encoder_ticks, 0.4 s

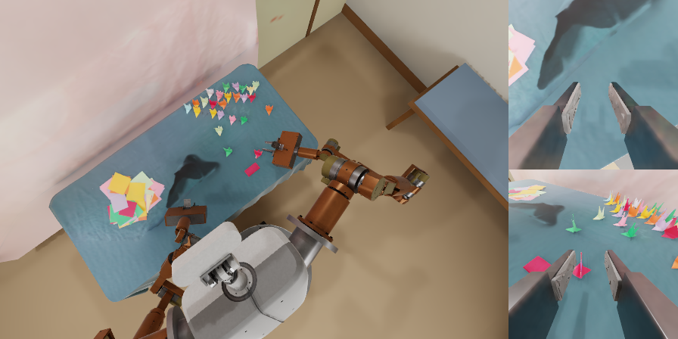R joints 86 -65 -75 -121 57 33 -29, 322 -367 94, 72 47 -51, 56 -83 3, 27. L joints 39 104 -38 -111 9 113 -33, 314 67 88, 40 -17 -90, -55 -83 -8, 27. Camera 89 -111 1269, 15 -12 -98, -61 -79 0
3030,1311,1197,666,2695,2429,1717,27,2490,3230,1611,786,2154,3330,1677,27

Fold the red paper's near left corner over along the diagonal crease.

3035,1329,1191,665,2719,2447,1697,19,2461,3241,1620,816,2110,3336,1647,20
